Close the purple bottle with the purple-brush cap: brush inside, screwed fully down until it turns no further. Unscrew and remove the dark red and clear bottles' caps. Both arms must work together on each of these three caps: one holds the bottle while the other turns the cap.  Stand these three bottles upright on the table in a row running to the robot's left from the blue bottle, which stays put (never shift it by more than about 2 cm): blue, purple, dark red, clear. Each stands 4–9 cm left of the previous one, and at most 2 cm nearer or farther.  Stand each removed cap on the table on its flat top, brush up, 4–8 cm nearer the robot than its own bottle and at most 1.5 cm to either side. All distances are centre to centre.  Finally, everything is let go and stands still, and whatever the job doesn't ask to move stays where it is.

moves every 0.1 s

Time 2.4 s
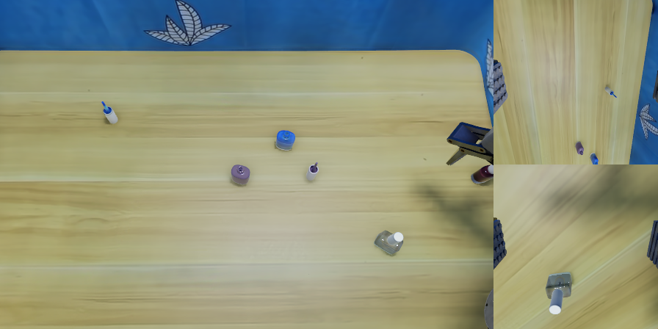C571 R588664299500600502574501433083e581635251 L387595280499596529500471596082e427574269

L507508513497507506460
L517515527494514511460
L525523537491521513470
L527527544490526514490
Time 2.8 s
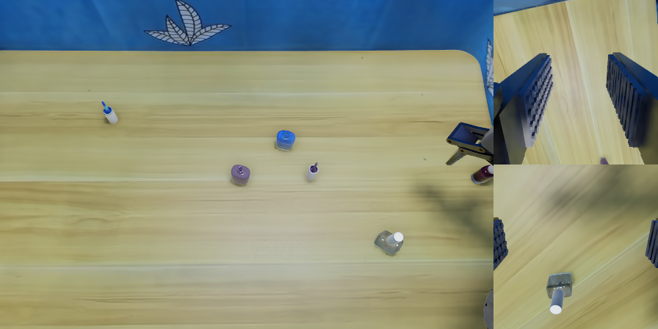C571 R588664299499600502574502433082e580635251 L392602293489597521526482595036e436583263

L531529545491528512507
L533530543491528509505
L535532538493528508500
L540532533495528506500
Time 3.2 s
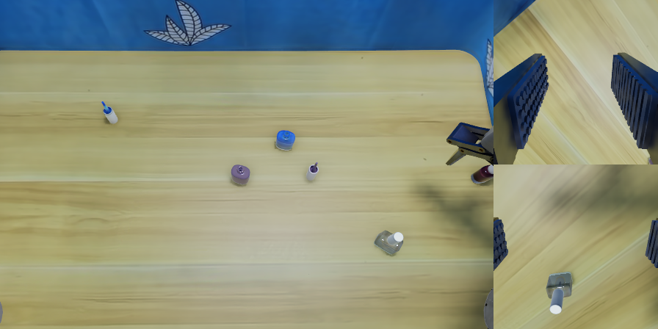C571 R588664299499600502574502433082e580635251 L407616312485597516565497576040e435595261

L544533524498528504500
L549533518500527502500
L550532511502525501500
L552532506504525500500
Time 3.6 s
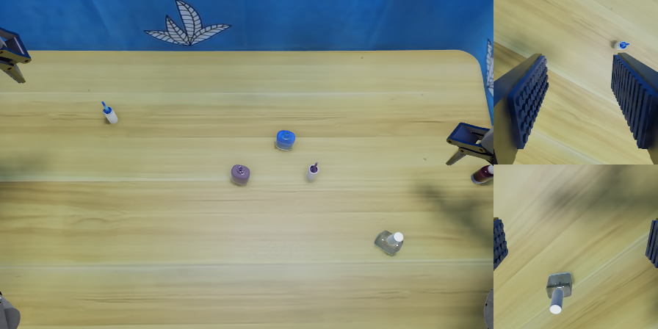C571 R588664299499600502574502433082e580635251 L428630320491597523589498545040e428608258

L553531500506524499500
L554530496507522498500
L555530493510521497500
L555530490512520497500
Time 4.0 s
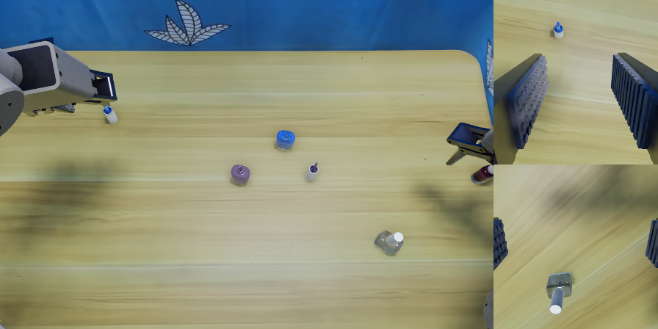C571 R588664299499600502574502433082e580635251 L452643320505593537599490513040e421622252

L555530487513520497500
L556529485514520496500
L556529483515519495500e477535471
L555529482516518494500e476534468
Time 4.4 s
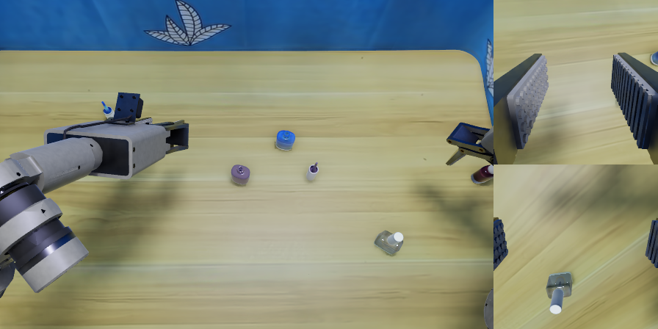C571 R588664299499600502574502433082e580635251 L473653316522583551597484485040e414636242

L554529482518517495500
L554529481520516495500
L555530480520516495500
L555531479520515496500e475516477
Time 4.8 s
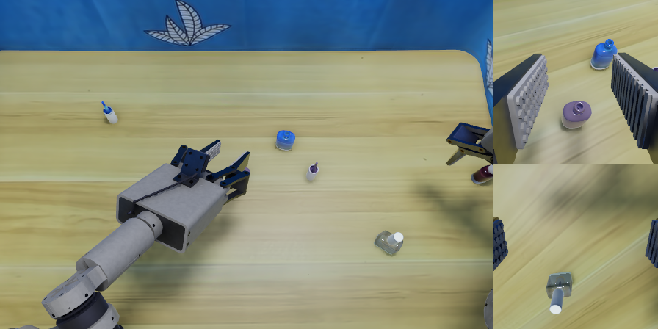C571 R588664299499600502574502433082e580635251 L497664310543562566589484456040e406649225

L554530479521513496500e481509486
L552529481522513497500
L545526483518511499500
L538521486514508499500
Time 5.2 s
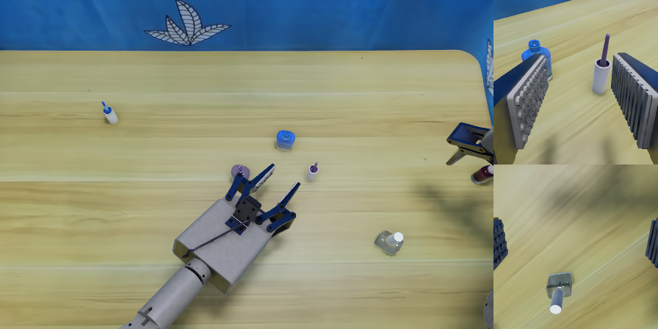C571 R588664299499600502574502433082e580635251 L520677304559536572578498437040e402653217

L522510492507504499500e506497503
L507502497e499496511
L502495501
L502497499
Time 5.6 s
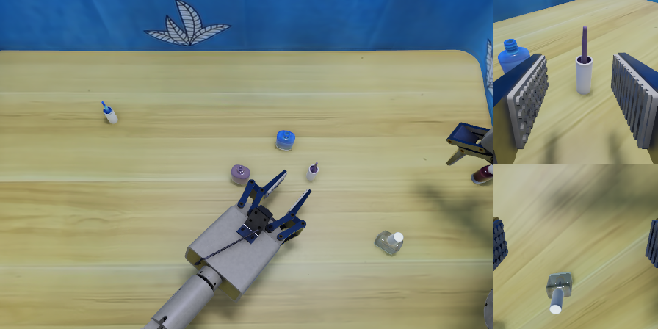C571 R588664299499600502574502433082e580635251 L523679302561533572577500436040e403652217

L502497499
L503497499
L502498499
hold
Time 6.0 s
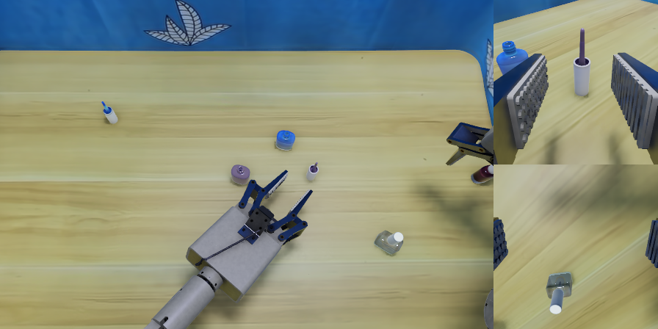C571 R588664299499600502574502433082e580635251 L523678302561533572576500436040e404652218

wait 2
L510509510
L520517519
L521517521
L520513520e519476535
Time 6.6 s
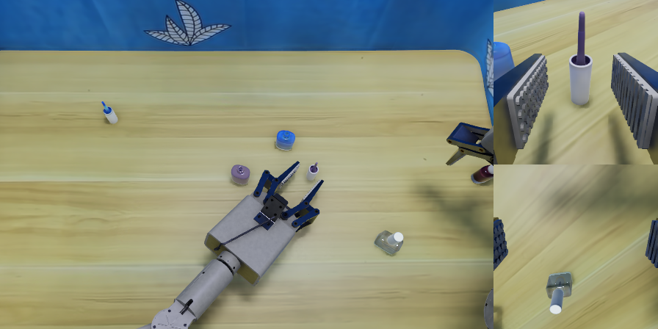C571 R588664299499600502574502433082e580635251 L530685309561534572577499436040e410647225

L514509515
L510505510
L505503505
L502499501
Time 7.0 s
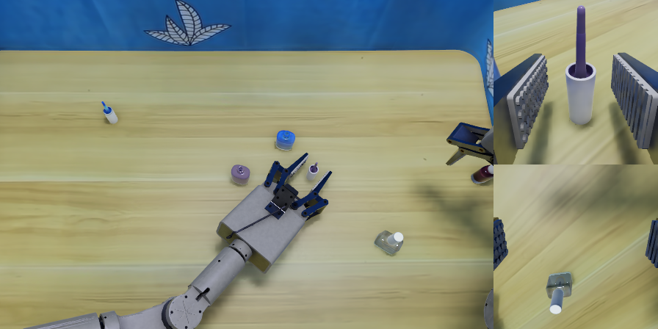C571 R588664299499600502574502433082e580635251 L533687313561533572577500436040e415642232

hold
hold
hold
hold
R500500500500500500460 L500500501500500500468
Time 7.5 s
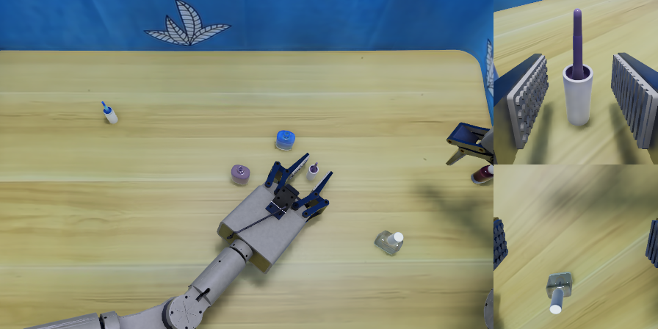C571 R588664299499600502574502433078e580635251 L533687313561533572576500436036e415642232

R500500500500500500460 L500500501500500500468
R500500500500500500461 L500500500500500500477
R500500500500500500481 L500500500500500500494e499497505
L500490501502500501494e496494511
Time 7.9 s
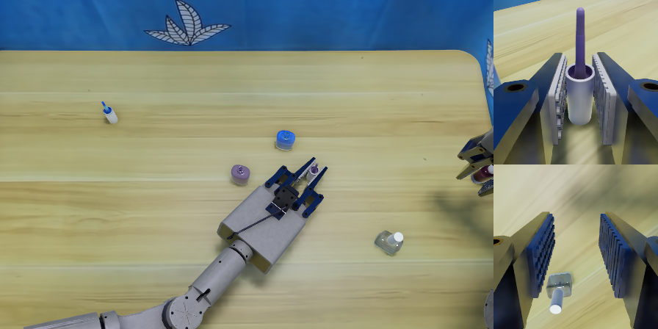C571 R588664299499600502574502433029e580635251 L533687313561533572577500436015e415642233

R500500500500500500506 L500480501504501503494
R488499505500493497500 L499477499518507515490
R476498509500486495500 L497478499531513527490
R462493512500480494500 L495479498537513532490e492482526
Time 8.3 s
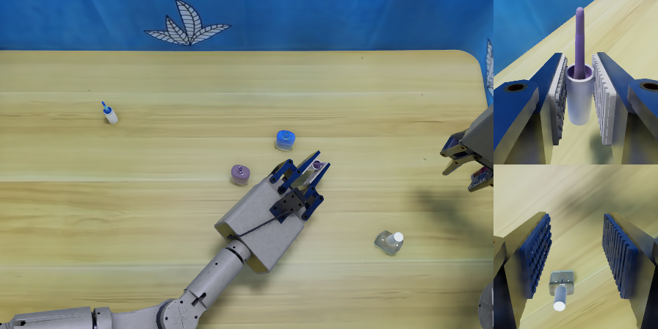C571 R581663302504600502583497444034e577634252 L532677313561526575562543434015e411637240

R454490515499476493500 L493479498539512533490e493480526
R449485516498475494500 L492481496539511535490
R448481514497476496500 L489482496539509535490
R448477512497476498500 L489484494539508535490
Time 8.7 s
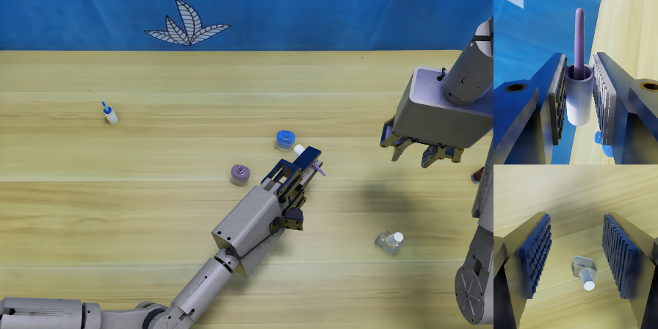C571 R560656307511599502597489477034e567625257 L529669311562515577514595471015e409630248

R449475510496476499500 L487485495539506535490
R450472507496476500500 L487485495539504535490
R450470505495476501500 L486485495539503535490
R450469502494475503500e481460515 L486485494539501536490
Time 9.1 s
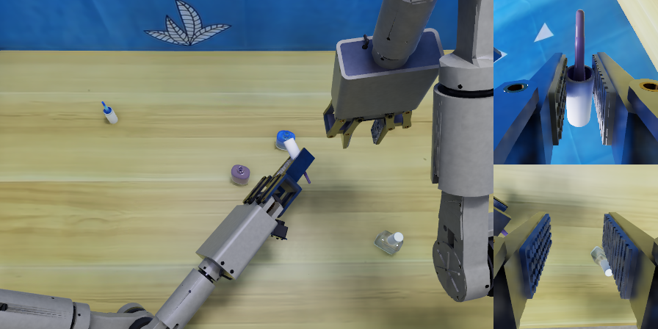C571 R538645309510599498598490515034e557611263 L523661309562502579460587529015e408625253

R450469499494473504500e483459514 L486485494539500536490
R453474495493469509500 L487485494538498536490
R452478490491464514500 L487485495538497535490e501492506
R467499490492470515500 L490487495532497530490e500495504
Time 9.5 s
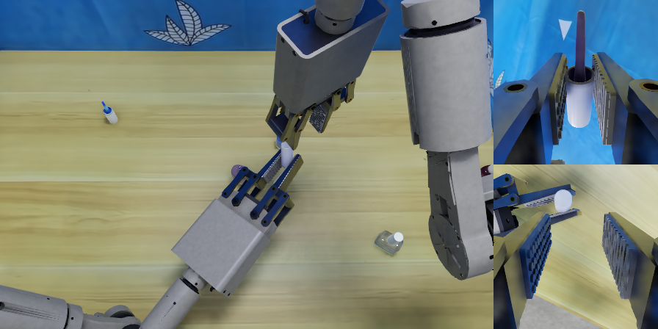C571 R519636306498599489580508560034e552599267 L518654306561490578426527561015e409621256

R482517491494477515500 L490489498527495525490
R494524493496489508500 L495494499515497514490
R498520496 L499500500503500503490
R499511498
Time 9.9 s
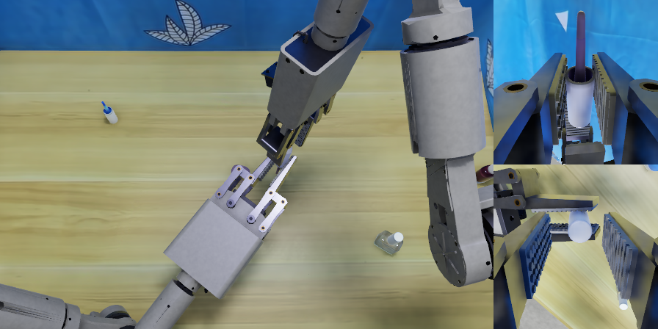C571 R515644304490598483569519570034e553603266 L516652305561487578421502562015e410619257

R500503499e505501501 L498501501
L498501501
L499501501
hold
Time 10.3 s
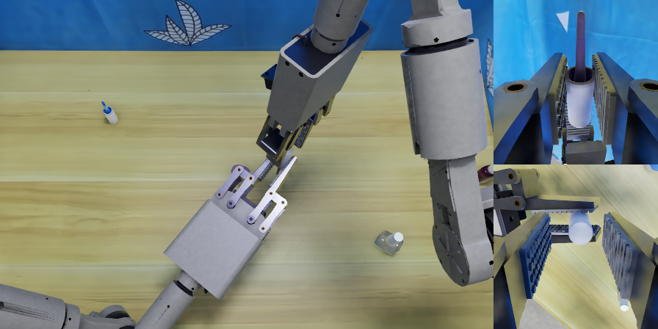C571 R515644304490598484569519570034e554604266 L516652305561487578422502562015e410619257

hold
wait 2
R500503500500500500474
R501506499500500500474
R502505499500500500482
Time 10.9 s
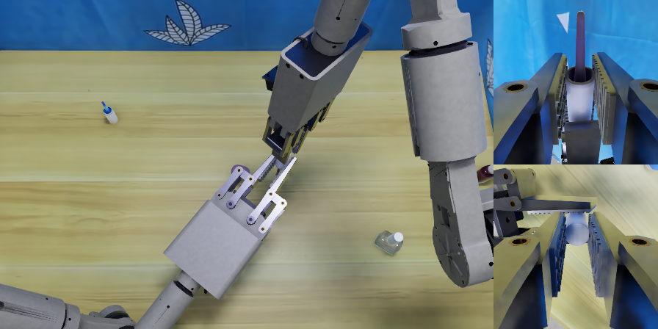C571 R515645304490598484569519570014e555604266 L516652305561487578422502562015e410619257

R501502500500500500495
R500500500500500500495
R500500500500500500494
R498496499502486501490 L500500500500500500537
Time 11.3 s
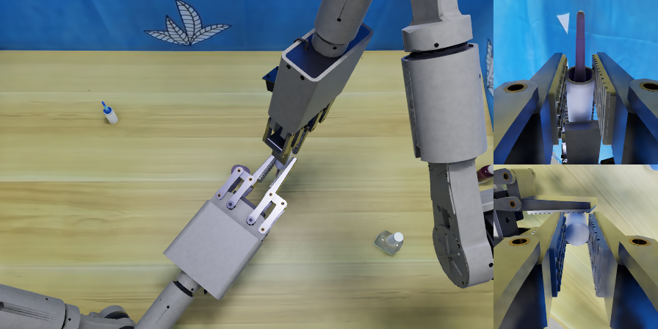C571 R515645304490598484565519573014e555604266 L516652305561487578422502562018e410619257

R497492498504473502490 L499500500500500500537
R496489498506465502490 L490502488500500500531
R496487499506459503490 L481505476500500500512
R495485498506457502490 L481507478488498488500
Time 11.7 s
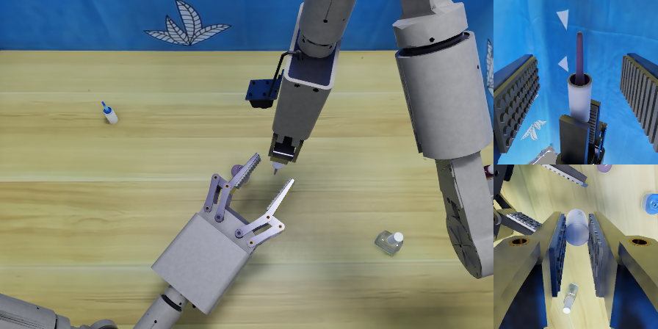C571 R514642303493599487523515596014e557601268 L512652300561486578421503562051e407620257

R495484498507456502490 L485507484476497476500
R493484498507455502490 L488508490471496468500
R493483499506456501490 L489510495469496464500e487529477
R493483498506457500490 L491512499469495463500e488529475
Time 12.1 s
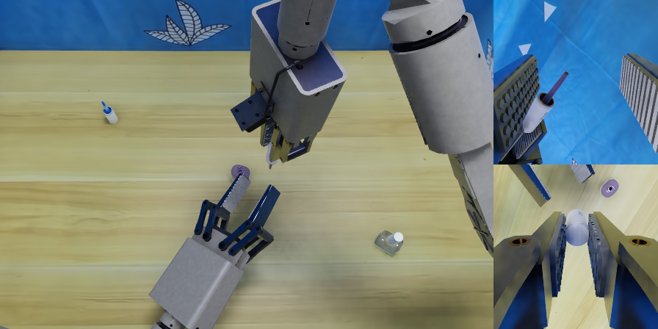C571 R510634301498600494449504586014e558594270 L506656296551494586438567541051e402631249

R493483498506457500490 L491513502470494462500
R494485498505463500490 L493515504472494461500
R495486499504469500490 L494517506472494460500
R498493500502483500490 L494518506473493460500
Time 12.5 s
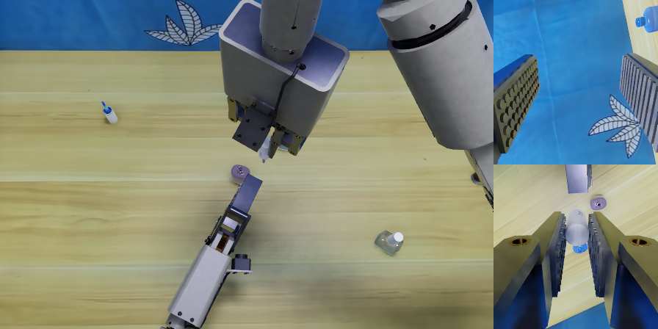C571 R508629300499600499414500551014e559589272 L504661298543503590483598505051e400639240

R500498501501497499490 L493518506474492461500
L493519505474492460500
L493519505474491460500
L492521504475489460500
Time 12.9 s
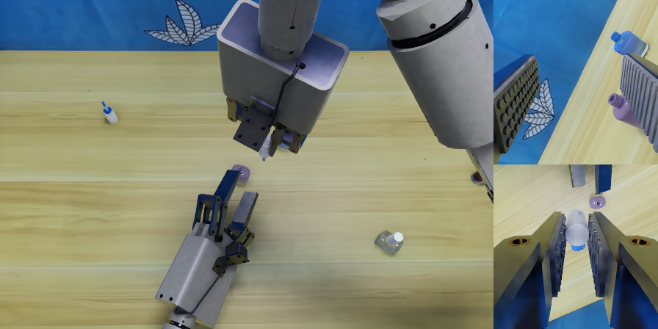C571 R508628300500600501413500549014e559588272 L501670301536515592552579467051e399646231

L492521502475488460500
L492521500476488461500
L491519499476487462500
L491517498479488468500e499505489
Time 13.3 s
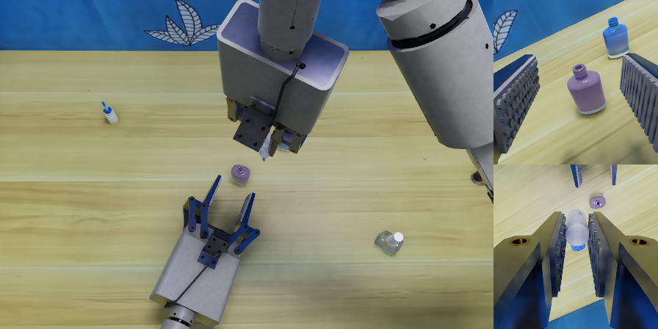C571 R508628300500600501413500549014e559588272 L498678301531527591590522463051e399651222

L493514497482489473500e499503494
L497507498491494486500
L499502500498498497500
hold
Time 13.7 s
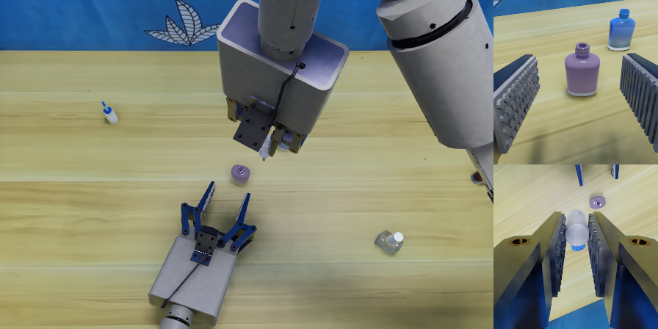C571 R508628300500600501413500549014e559588272 L496681300529532590595501469051e399652221

hold
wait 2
L504507509
L508514518
L509515522
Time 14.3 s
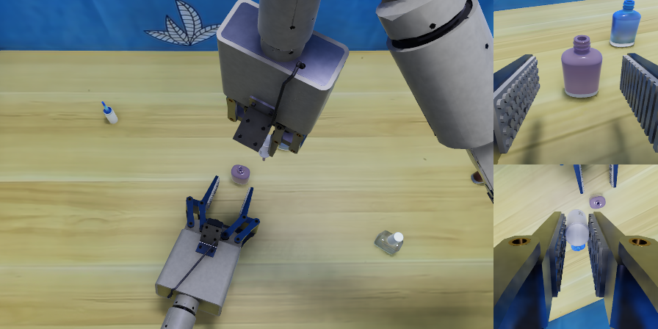C571 R508628300500600501413500549014e559588272 L498685305529533590595501469051e401650223

L509514523e512488519
L507510518e509488519
L506505513
L503503506
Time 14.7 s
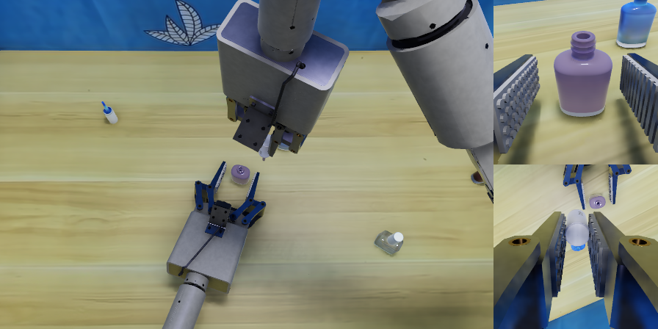C571 R508628300500600501413500549014e559588272 L500689312529533590595501469051e405647228

hold
hold
hold
hold
L500500500500500500462
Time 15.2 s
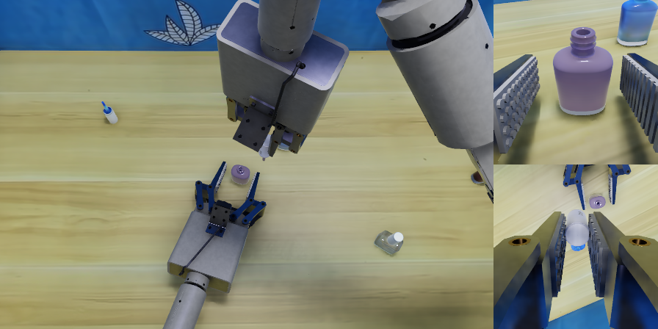C571 R508628300500600501413500549014e559588272 L500690312529533590595501469051e405647228

L501500499500500500462
L501500499500500500472
L501500500500500500482e500497505
L500500500500500500482e499497506
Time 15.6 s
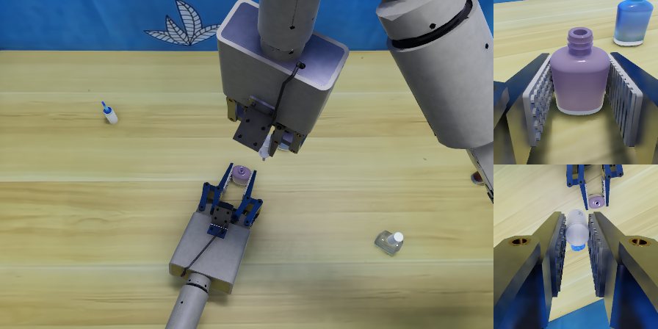C571 R508628300500600501413500549014e559588272 L501689311529533590595500469031e406647229

L501499500500501500482
L500490500
L500481500
L506469493500504500490
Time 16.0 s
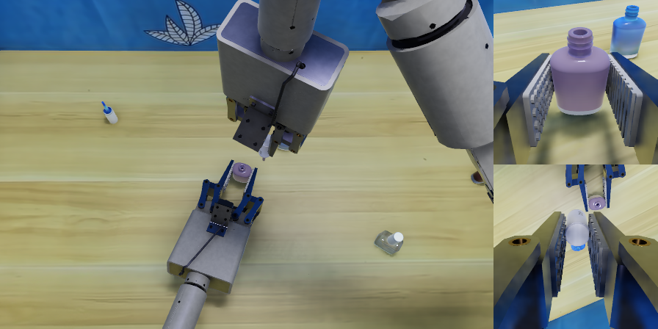C571 R508628300500600501413500549014e559588272 L501685311530533590595501468031e405646230

L511461486500507500490
L514455483500507499490e493488521
L517453480500507499490e499485522
L514458486500506500490
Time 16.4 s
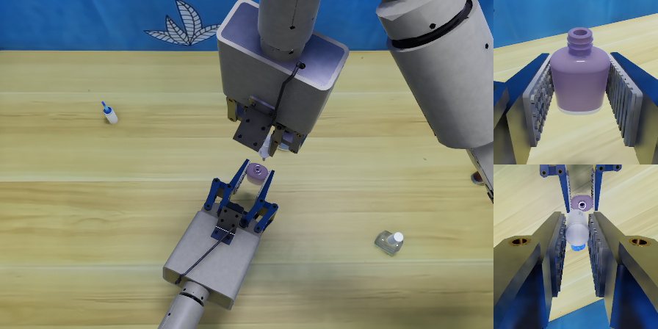C571 R508628300500600501413500549014e559588272 L507667304539532586591500459031e402642236

L506467493500504500490
L502476498
L501484499
L500493499e501491511
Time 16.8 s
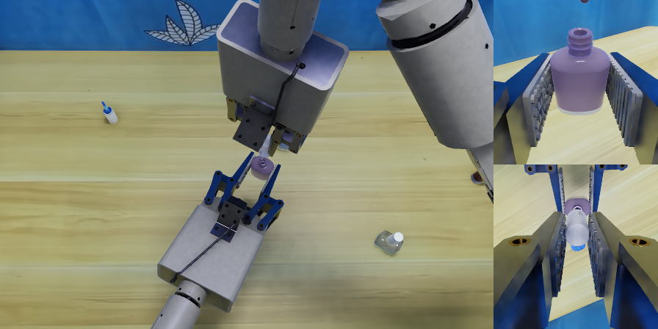C571 R508628300500600501413500549014e559588272 L509655303542532585590500456031e402639240

L500499499e500492509
L501501499
L501501498
hold
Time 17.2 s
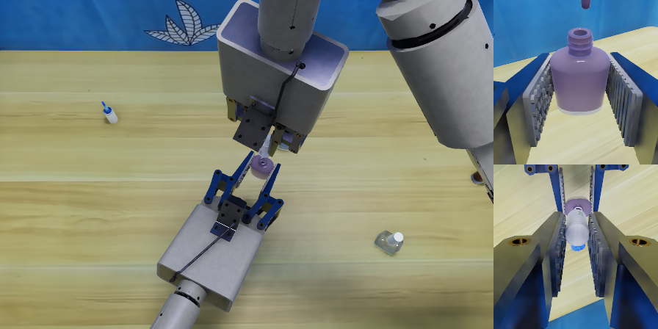C571 R508628300500600501413500549014e559588272 L509655303542532585590501456031e402638242

hold
hold
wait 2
R500506500
R501511501
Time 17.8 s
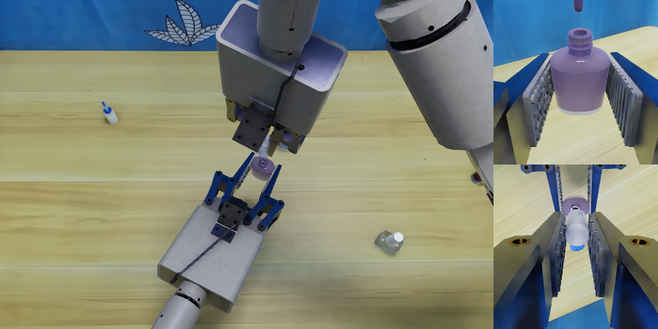C571 R508629300500600501413500549014e560589272 L509655303542532585590500456031e402638242

R501512501
R500511500
R500506500
hold
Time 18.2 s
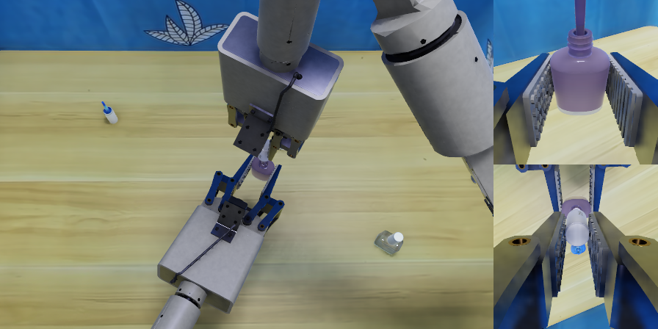C571 R508633301500600501413500549014e560591272 L509655303542532585590500456031e402638242

hold
hold
R500508500
R500515500
R501516500
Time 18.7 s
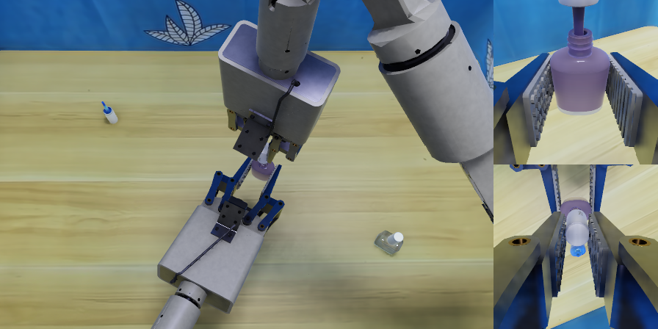C571 R508637301500600501413500549014e561593271 L509655303542532585590501456031e402638242

R501513500
R500510499
R500507499
R500504500500516500490
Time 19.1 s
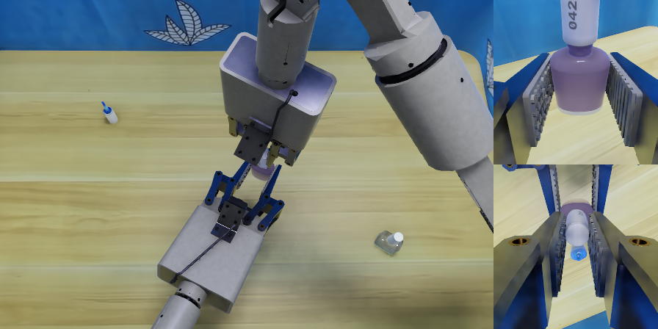C571 R508640301500600501416500553014e561596270 L509656303542532585590500456031e402638242

R500503501500532501490
R500502500500543501490
R499501500500551500490
R498501500500553500490
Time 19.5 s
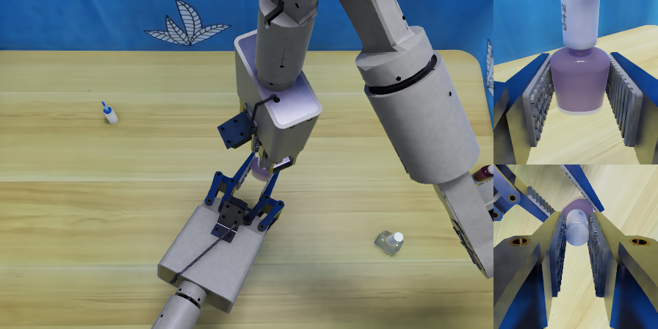C571 R508641301500600501469499595014e556601268 L509656303542533585590500456031e402638242

R499501499500553501490
R499501499500553501490
R499501500500554501490
R499501500500553501490
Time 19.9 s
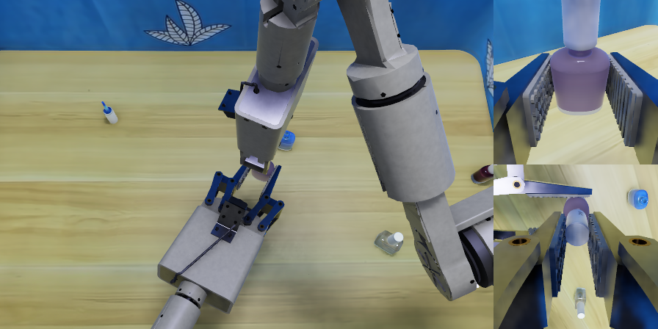C571 R508641301500600501541499591014e550605264 L509656303542533585590500456031e402638242

R499502500500553501490
R499501499499553500490e488503493
R499501499499553500490e490502494
R500501500500553500490
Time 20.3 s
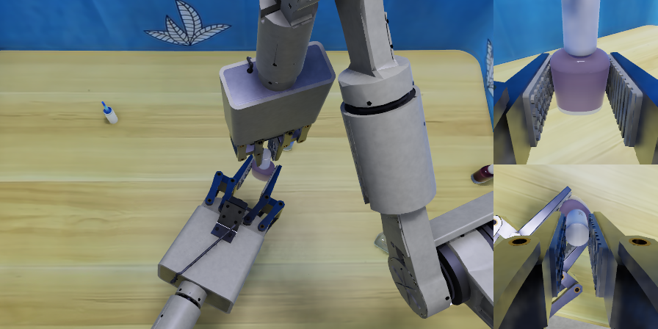C571 R508642302500600501598499521014e543606259 L509656303542533585590500456031e402638242

R500501499500553501490
R500501499500553501490
R499500499500553500490e490501494
R498500498500554500490e493500495
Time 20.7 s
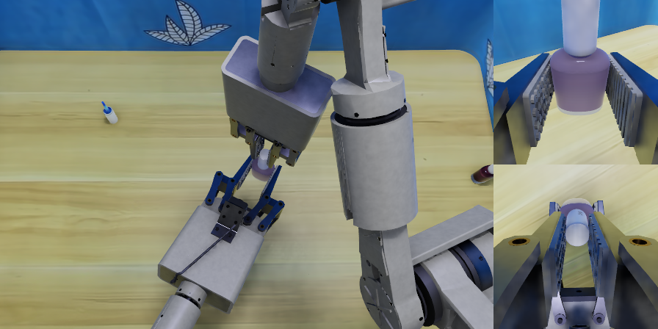C571 R508642301500600501588500452014e538607256 L509656303542533585590501456031e402638242

R501500500500555500490
R500500499500555501490
R499500498500554501490
R499500498500555500490e500500500
